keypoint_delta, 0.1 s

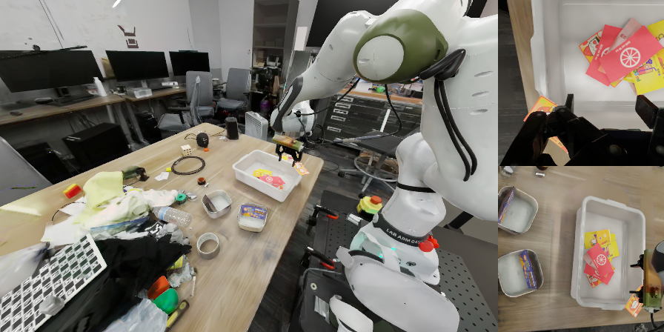R 223 511 738, -2 100 -2, -80 -1 60, 74. Camera 657, 2 59 81, 100 -3 0

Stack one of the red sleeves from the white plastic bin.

R453518504472500477538501532
